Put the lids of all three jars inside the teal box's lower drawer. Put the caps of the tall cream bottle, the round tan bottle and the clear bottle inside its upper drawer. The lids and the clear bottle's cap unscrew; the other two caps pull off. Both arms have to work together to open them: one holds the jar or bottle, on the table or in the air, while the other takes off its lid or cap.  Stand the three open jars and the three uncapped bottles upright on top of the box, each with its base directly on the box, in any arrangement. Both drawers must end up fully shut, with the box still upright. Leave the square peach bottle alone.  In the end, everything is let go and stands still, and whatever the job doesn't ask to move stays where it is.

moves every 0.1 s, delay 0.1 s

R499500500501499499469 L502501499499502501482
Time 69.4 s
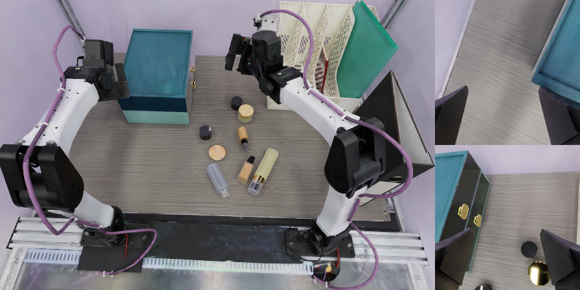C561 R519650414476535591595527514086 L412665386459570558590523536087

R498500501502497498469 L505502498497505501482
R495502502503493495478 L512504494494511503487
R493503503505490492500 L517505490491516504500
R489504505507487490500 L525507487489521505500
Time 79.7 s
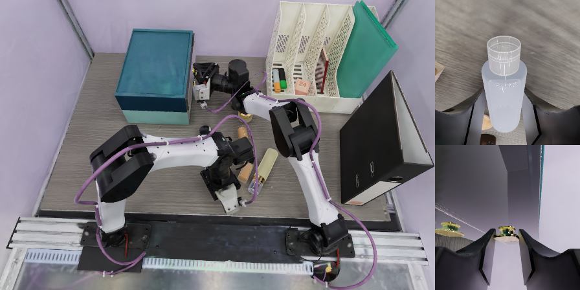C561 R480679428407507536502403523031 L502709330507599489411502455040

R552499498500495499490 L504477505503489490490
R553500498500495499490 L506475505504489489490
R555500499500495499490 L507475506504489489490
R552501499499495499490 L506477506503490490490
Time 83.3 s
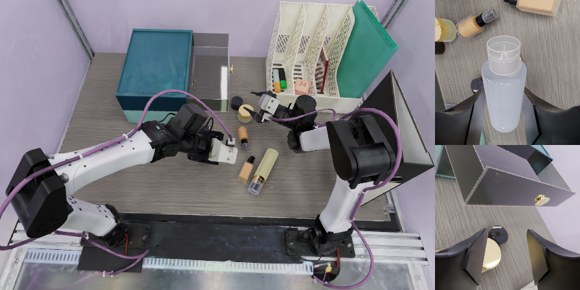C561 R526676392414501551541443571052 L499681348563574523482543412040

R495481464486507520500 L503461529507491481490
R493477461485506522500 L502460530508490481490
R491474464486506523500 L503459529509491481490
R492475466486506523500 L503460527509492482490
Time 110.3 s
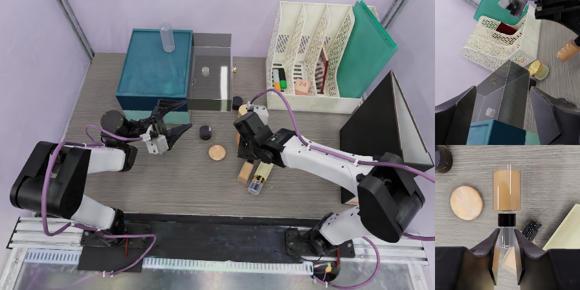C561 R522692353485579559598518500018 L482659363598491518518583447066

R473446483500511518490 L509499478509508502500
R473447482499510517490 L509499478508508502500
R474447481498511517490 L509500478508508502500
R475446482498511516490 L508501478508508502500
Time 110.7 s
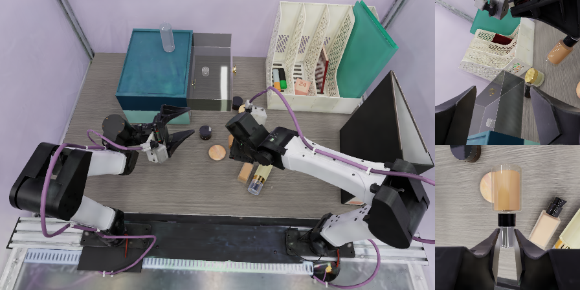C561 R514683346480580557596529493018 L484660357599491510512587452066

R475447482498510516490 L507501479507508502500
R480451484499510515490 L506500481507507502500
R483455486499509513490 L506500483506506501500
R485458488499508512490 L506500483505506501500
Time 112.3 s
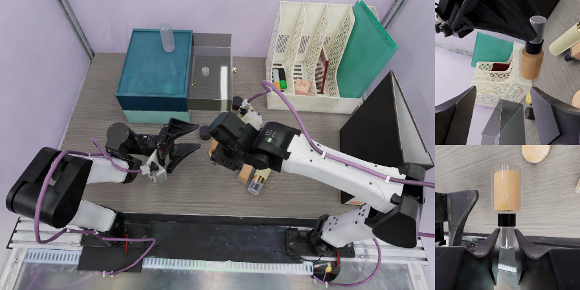C561 R501665333471581551586545476018 L489661344599494491503595469066

R490474496501505507490 L502505493498502501500
R490474496501505507490 L501504495
R490473496501505507490 L501504496
R491474498502504507490 L501505496
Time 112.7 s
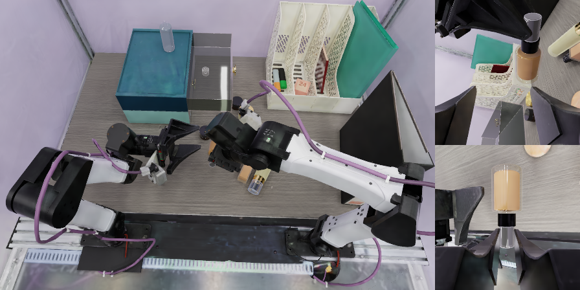C561 R499663331471582550585546474018 L490661343599494490503595469066

R492475499502504507490 L501504496
R493477500503503507490 L501504497
R494477501503503506490 L500503498
R494477502503503506490 L500502499
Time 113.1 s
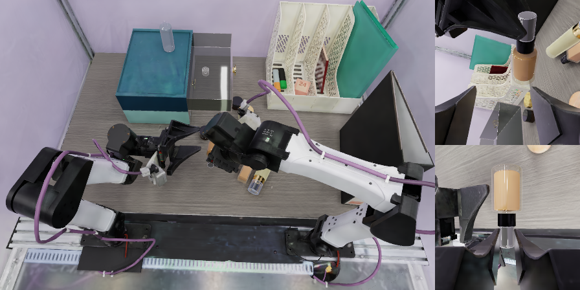C561 R498662330470582549584547473018 L490662343599494489502595468066

R494477502503503506490
R494477502503503506490
R494478502503503506490
R495480502503502505490
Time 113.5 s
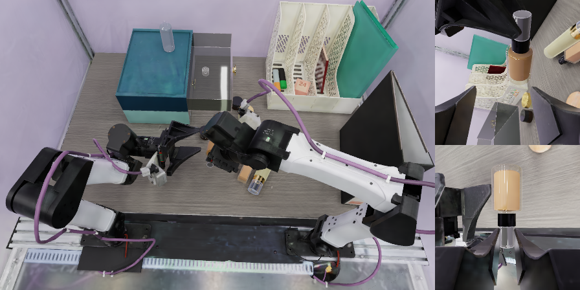C561 R498661330470582549584547472018 L490662342599495489501594467066

R498487502503502503490
R501494503502502501490
R503497503
R503498502
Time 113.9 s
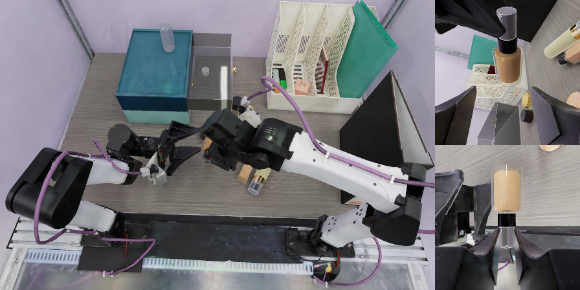C561 R496657330467580551581551472018 L490662342599495489501594467066

R502497502
R501497501
R501497501
R501498500
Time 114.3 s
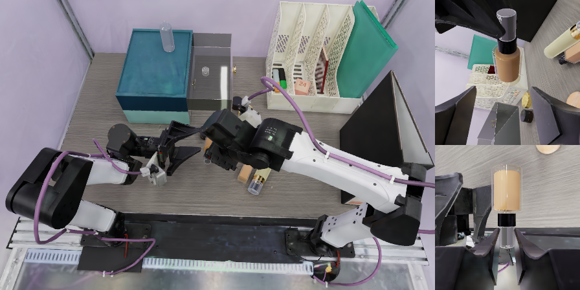C561 R496657331468579552581551472018 L490662342599495489501594467066

R500497500
R500498500
R500498500
hold
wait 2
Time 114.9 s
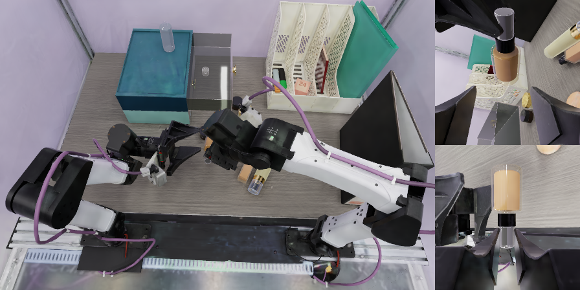C561 R497656331468579552581551472018 L490662342599495489501594467066

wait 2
L502501500499499500500
L503502500498498500500
L510501497
L515501496498497500500
L521500496498497500500
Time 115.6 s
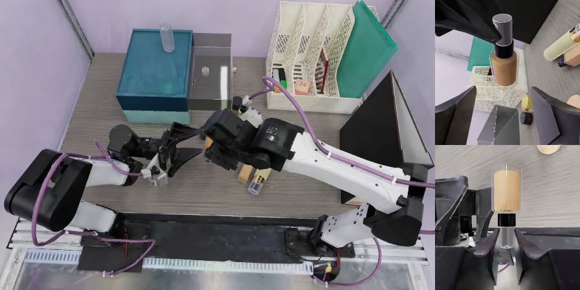C561 R497656331468579552581551472018 L492662341599495488501595467066

L522500499498497500500
L519502503497497501500
L516500506498497501500
L511498508499497500500
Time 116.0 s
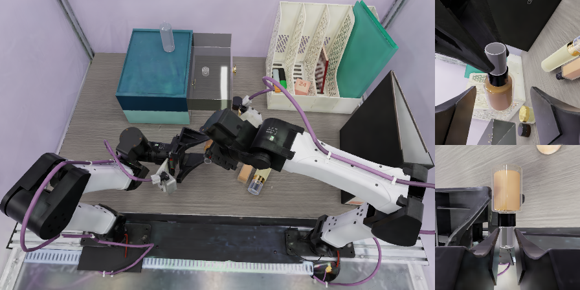C561 R497656331468579552581551472018 L498662336599495486500594466066

L509495509501497499500
L506494509501497499500
L504494509501497499500
L503494509
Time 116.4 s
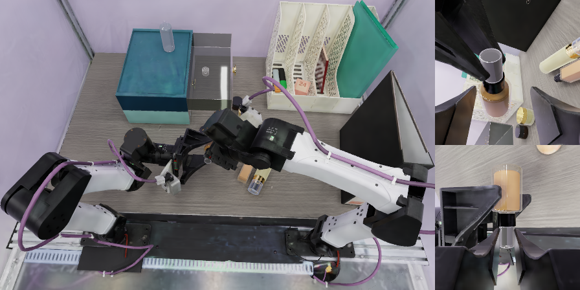C561 R497656331468579552581551472018 L500663336599495487500594465066

L503494509
L503494508501498499460
L503494508501499499460
L503495507501499500460
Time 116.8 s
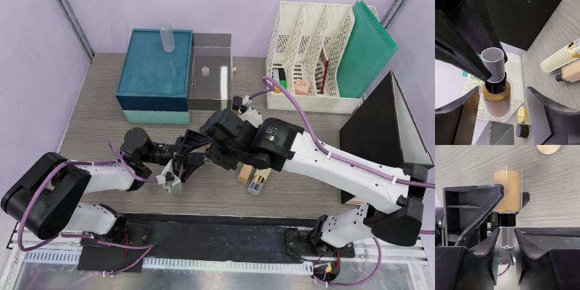C561 R497656331468579552581551472018 L500662337599495488501594466046

R498500500 L501503504498499501464
R498500500 L501503503498499501464
R497500499 L500503502498499501464
R496500495499498502490 L499505506497497501490
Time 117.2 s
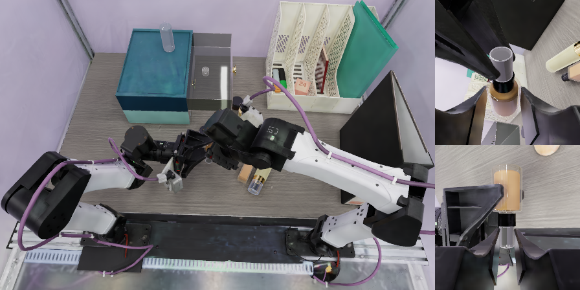C561 R497656331469579553581551471018 L501661338599494488501595468037

R495499492497497503490 L498507509496495502490
R492498483494493504490 L495511517494490502490
R489496474490490506490 L492516526492485503490
R486494467488488508490 L489520532490481504490
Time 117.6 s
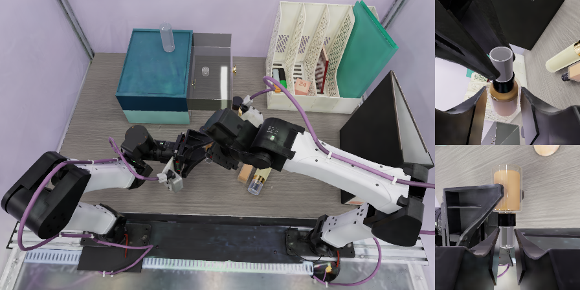C561 R497656331469579553581551471018 L501661338599495488501595467037

R484492461486486509490 L488523536488478505490
R482492457485484510490 L486525539487477505490
R481490453483483511490 L485526543487475505490
R480489450482482511490 L484528546486473506490
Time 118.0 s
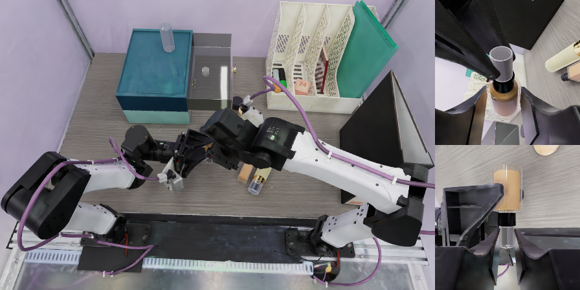C561 R497657331469579552581551471018 L501661338599495488501594467037

R479489447482481512490 L483529548485472506490
R478488444481480512490 L482530550485470506490
R477487441480479513490 L481532552484469506490
R477487442480479513490 L481531552484469506490
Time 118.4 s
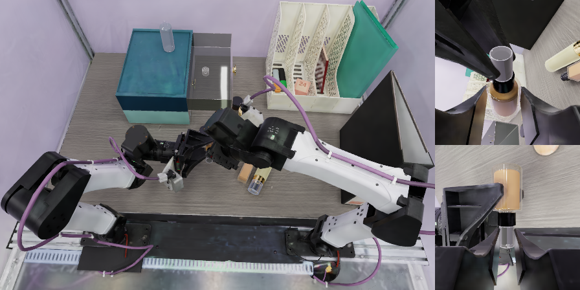C561 R497657331469580552581551471018 L501661338599495488501594467037

R476486439479478513490 L480532554484468507490
R475486436478477514490 L479532556484467507490
R475486436478477514490 L479532556484467507490
R476486440480478514490 L480529551486469506490
R489493467488488507490 L488505524497484501490
R499502486493495501490 L494490510504493498490
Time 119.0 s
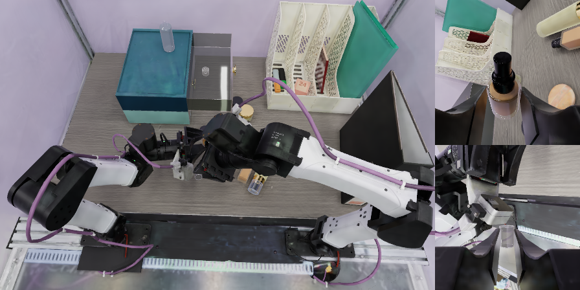C561 R490652318451580534579558478018 L498673351599506513502587450037

R503505491495498498490 L496486504505498497490
R504506493496498497490 L498485501506500497490
R505506495497499497490 L499485499506501497490
R505506496497500497490 L499485499506501497490
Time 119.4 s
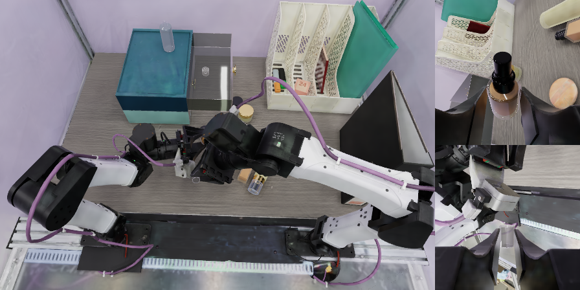C561 R489651315447580529578560479018 L497674353598507520504586449037

R505506498498500497490 L499487499505501497490
R504505499 L499491499504501498490
R502504501 L500496498
R501503501 L501500498
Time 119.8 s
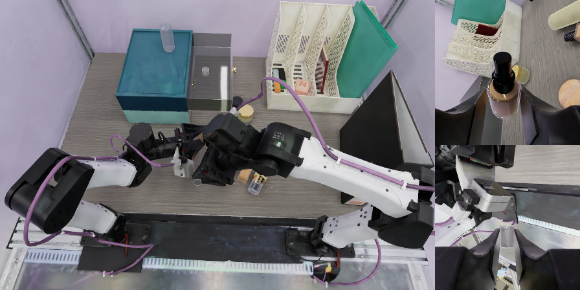C561 R490652314448581527579558478018 L496671354598504520506588453037

R500502502 L501501498
R500502502 L500502499
R500501502 L500503499
R500501502 L500503499
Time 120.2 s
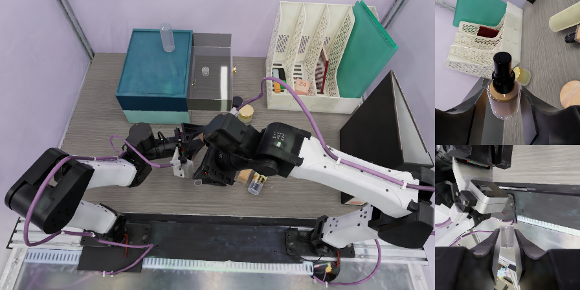C561 R490652314449581527579557478018 L496670353598503519506589454037

R499501501 L500503500
L500503500
L500503500
L500502500
L500502500
R499501506503499500490 L497504502496498501490
R499500512505498500490 L495505505492497501490
R499500527509497499490 L488499514488493500490
R498500540514496499490 L481491523485488499490
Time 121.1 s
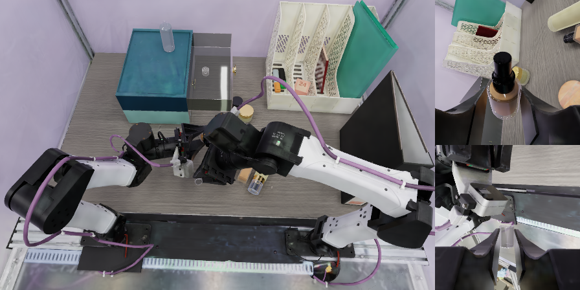C561 R490653315449582528579557478018 L496671353598504520506587452037

R496499541515496499490 L481486527487487498490
R496495544517495500490 L480478531488486496490
R495493546518495500490 L479478533488486496490
R496492551519496499490 L477478536486485496490
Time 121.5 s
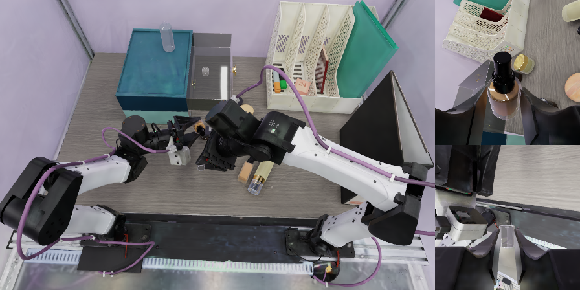C561 R491655326452581534581556484018 L490667360595504530514582445037

R496493540515497499490 L483482527490488497490
R496493540515496498490 L483481527490488496490
R497493542516496498490 L481483528489488495490
R497493550518497497490 L476479535488485494490
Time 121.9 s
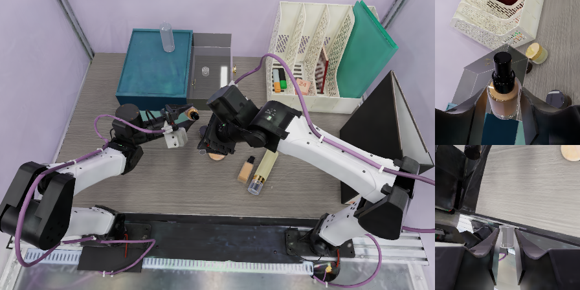C561 R492656338453578541583555490018 L485662368591505540523576440037

R498493540515498498490 L481480529492488495490
R497493540516498497490 L481483529491488495490
R497492542516497497490 L480486529490488494490
R498491551518498496490 L476483536489485493490
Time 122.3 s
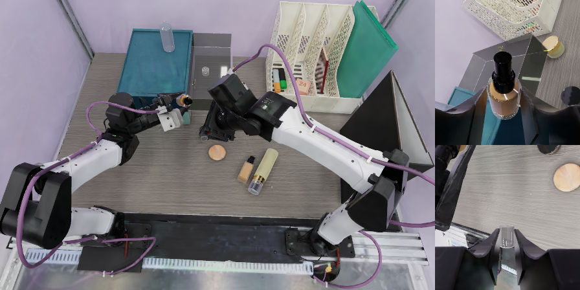C561 R492657348456576547585552495018 L480656376587504549532572438037

R499492557518499494490 L473481541489483492490
R499493557519499493490 L473483542489483491490
R499492556519499493490 L472486542488483491490
R500492555518499492490 L471488542489483490490
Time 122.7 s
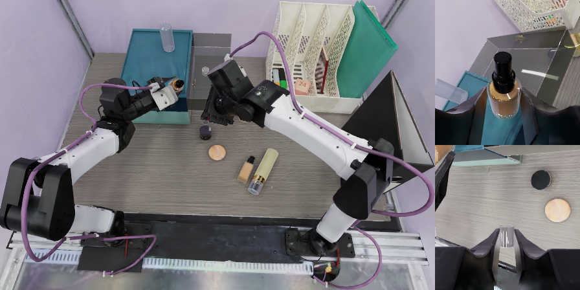C561 R493657364461572557588547502018 L473650387579503561546563438037

R501491556518500492490 L471488543489483490490
R501491556518500491490 L471488542490483490490
R502492555518500490490 L471488543491483489490
R502492555517500490490 L471489543491483489490
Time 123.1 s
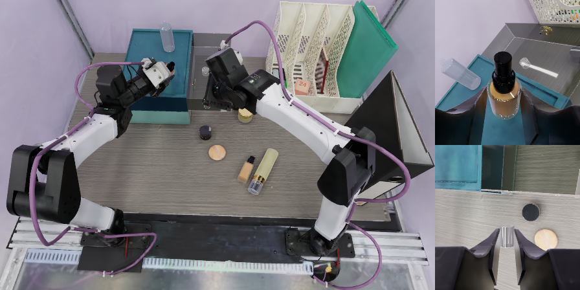C561 R493658377466569564591540506018 L467648398570503571558555440037

R502491555517501489490 L471490542492483488490
R502491553517502489490 L470492543492483488490
R502491550517502489490 L469493544493482487490
R502491545516502490490 L470493543494483488490
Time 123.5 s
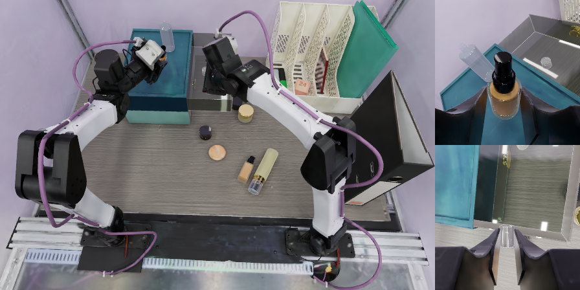C561 R494659394474564572595528509018 L459646412558504581573543446037

R501494537514502492490 L470495543495482487490
R499497531513502493490 L469496543495482487490
R498499525511502494490 L470495542496483487490
R496501523509501496490 L469497543497482486490
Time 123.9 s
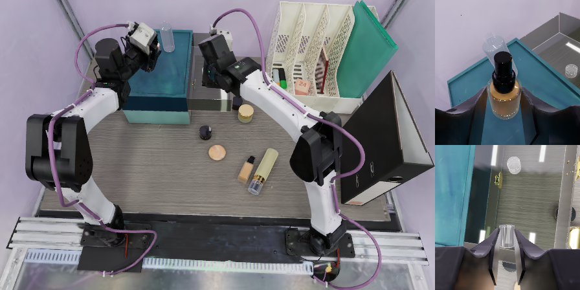C561 R494662403480560577598520510018 L452647424546504589584532456037

R496503522508501498490 L469499543497482486490
R497503519507501500490 L471500541498482486490
R497507520507501500490 L470502541499480485490
R498512522506501500490 L469503541500478483490
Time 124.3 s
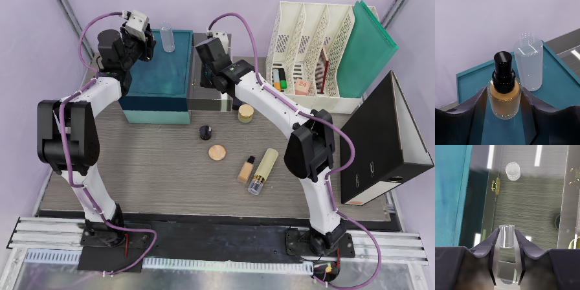C561 R493666407481559579598517511018 L445650437532504595593520468037

R497519522505501499490 L476506534501479483490
R498526521504501499490 L483509527503480483490
R498527520504500499490 L490510516504485487490
R497524519504500499490 L497507511505490491490
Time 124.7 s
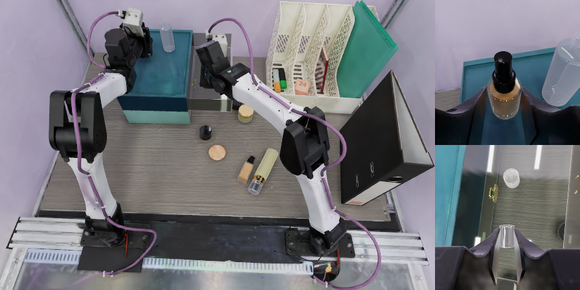C561 R492671411482558580598517510018 L440656445517506598598507483037

R497522517503500499490 L501502508506494494490
R497521515503500499490 L504502505506497497490
R498515512 L505506504504498498490
R498507511504499500490 L504510502503498499490
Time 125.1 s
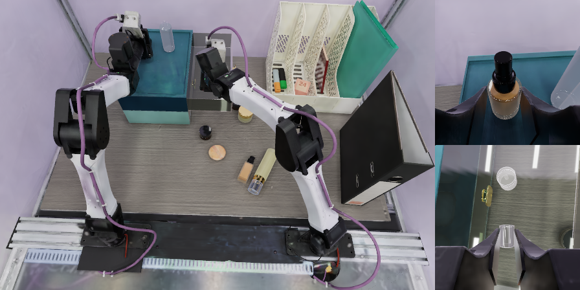C561 R492681415483558580598516509018 L437660448509504600600501491037

R498499509504499500490 L504509502
R499498507504499500490 L504509501
R499499505 L505509501
R498499505 L505509501
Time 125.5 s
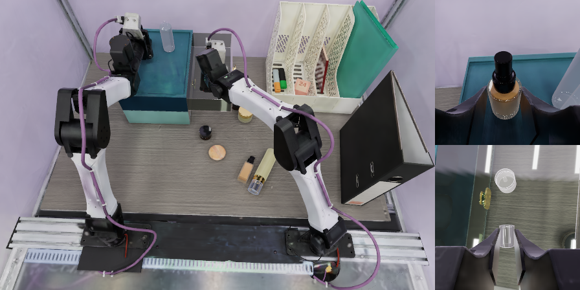C561 R492682416483557580598516509018 L437660448508501600600501492037

R499499504502499500514 L505508501499500499526
R499500504502499499514 L505508501499500499526
R501496499501499499513 L504507501498500499525
R502492494500500498500 L503506500
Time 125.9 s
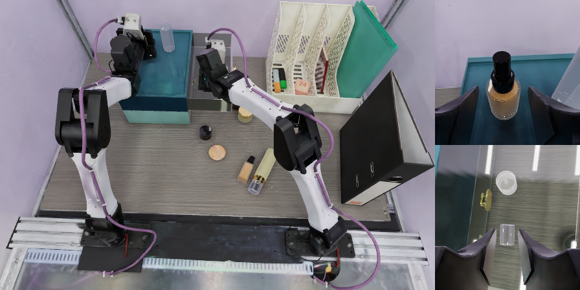C561 R492681417483557581598516510030 L438660448508501600600501492060

R504479485 L501503499
R506467477499500498500 L499500498
R507465476 L499500497
R511454470497502499500 L499499494
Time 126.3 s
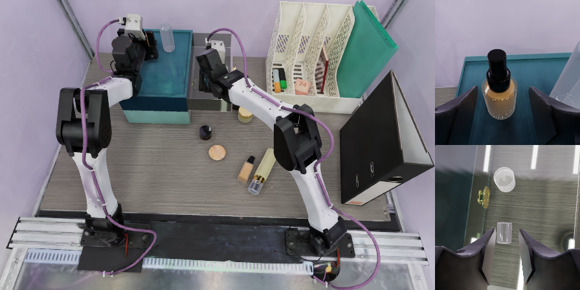C561 R492682416484558580598514510031 L439661448508501600600500492062

R512446464495503500500 L499497491
R511452465494504500500 L499495491
R511448464492507503500 L499488488
R512444463490511505500 L499480486
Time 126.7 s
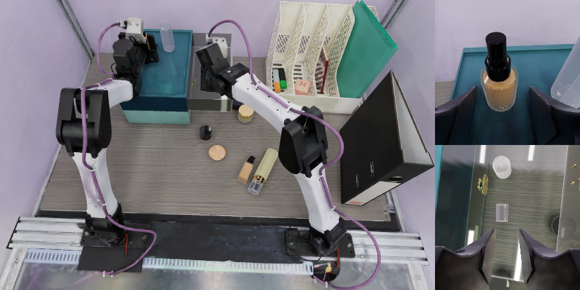C561 R495674409486563576599512509031 L438665447508504600600500492062

R516449457488514506527 L499475483503501500500
R519457452488516506527 L499469482505501501500
R524481445487516502520 L499469484506502502500
R528493440488515500500 L498470486506502502500
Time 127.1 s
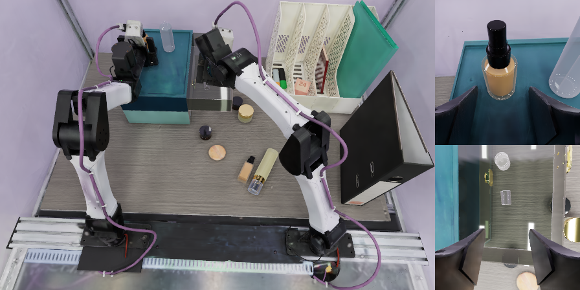C561 R496663403488567573598519500057 L438665444508505600600500492062

R530494441490515499500 L497471487506502503500
R530492443493515499500 L497473487506503503500
R529490448496515499500 L498473487507503503500
R530494448496515498500 L498472487507504504500
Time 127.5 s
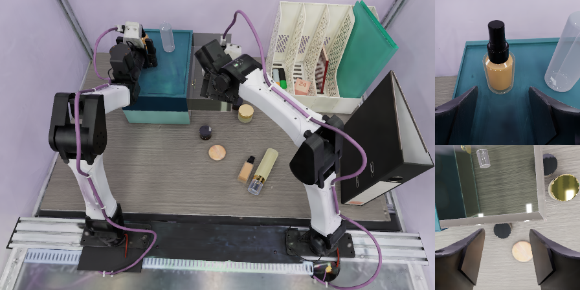C561 R502665386497577564598516485058 L438663440509503600600501491062

R524494461498512498500 L498473490506503504500
R524495462499512497500 L497473489506503504500
R525497461500512497500 L495473488506503504500
R530501453499513495500 L495476486506503504500
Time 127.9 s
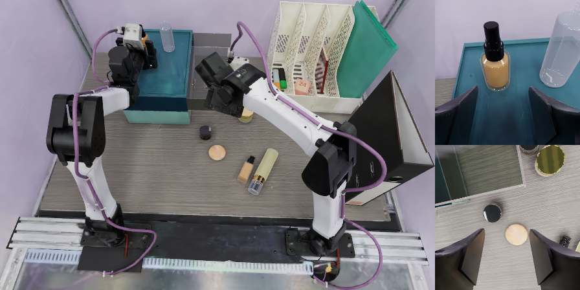C561 R506667375503579561596514476058 L439662438511501599599502489062

R525496462500510496500 L494476489506502503500
R525495463502511496500 L493478490506501503500
R527498463503512496500 L492479491505501503500
R532504455503513494500 L492481490504501503500
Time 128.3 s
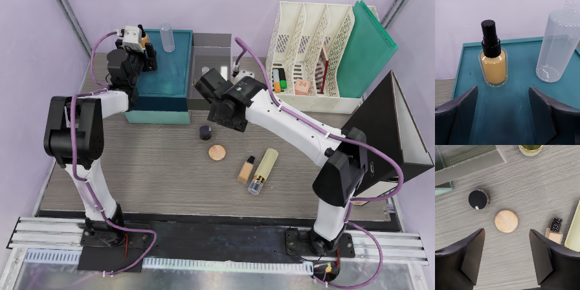C561 R510669365510580559594511469058 L440662435513500599599503487062

R526499464503510495500 L492479491504501503500
R527498465505511495500 L492478493504500503500
R529500466506511495500 L493478494504500503500
R534506458506512493500 L493480495504500503500
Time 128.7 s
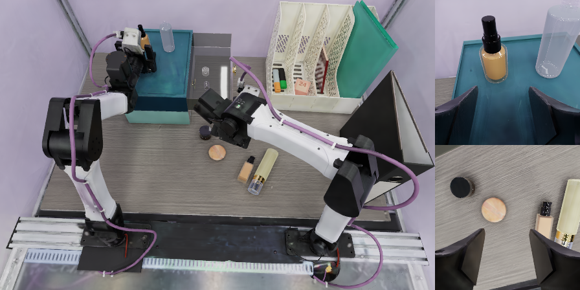C561 R513672355516580558592509463058 L439662434514500599599503486062

R528502466505509494500 L493481495504500502500
R528502468507510495500 L493481495504500502500
R531504468508510494500 L493482496504500502500
R535508461508510493500 L495486498503500502500
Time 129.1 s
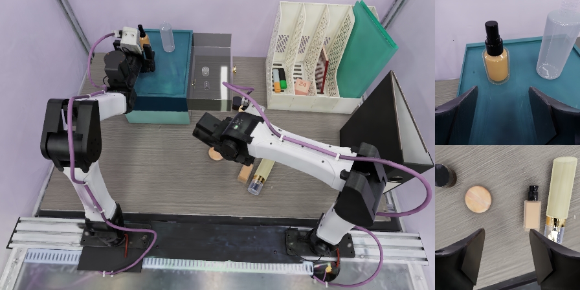C561 R517676344522578559590507458058 L438659433514498599599505487062

R529503468507508494500 L498495499
R529503470507507495500 L501503501
R530505470507506495500 L502506501
R533510464507505494500 L501506501
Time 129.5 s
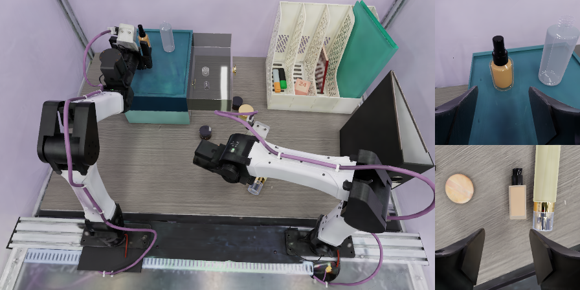C561 R520681334526576560588506454058 L437655433514495599599507487062

R528505470506504494500 L501506501
R526506477506503495500 L501506501
R525506483506502496500 L501505501
R525509483505500495500 L501505501
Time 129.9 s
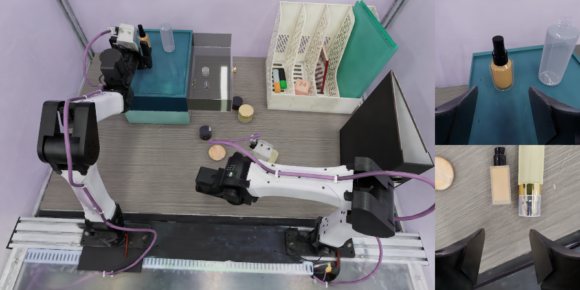C561 R523687324528575560588505453058 L437655433514495599599507487062

R519503488505499496500 L501505501
R516501496505500497500 L501505501
R517502502505501497500 L501505501
R519503503504501497500 L501505501
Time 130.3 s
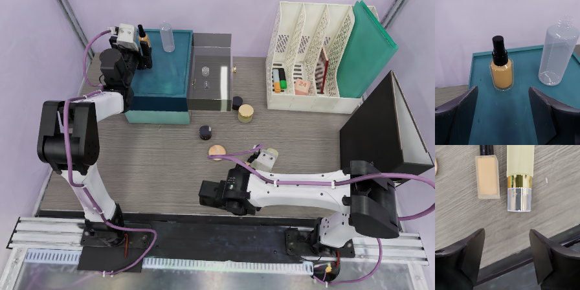C561 R525691320529574561589504454058 L437655433514495599599507487062

R519502504504501496500 L501505501
R518500504504500497500 L501505501
R517498504504500496500 L501504501
R519498504504501495500 L500504501
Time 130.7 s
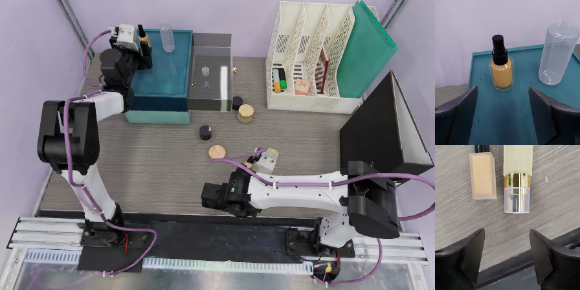C561 R526694320528574561588505453058 L437656433514496599599507487062

R520497504504501494500
R522498504504501493500
R521497504504501493500
R519495504504500494500 L500498500
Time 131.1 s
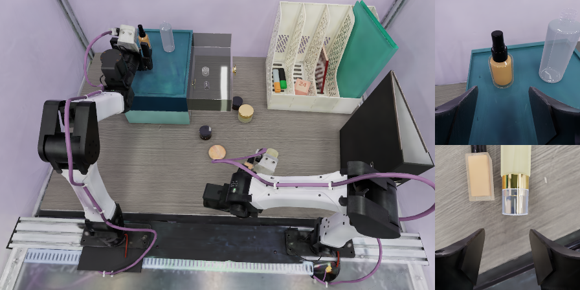C561 R527695320529574561588505453058 L437657433514497599599506487062

R518493504504500494500 L500498500
R518493504504500494500 L500498500
R518493504504500494500 L499498500
R518493504504500494500 L499498500
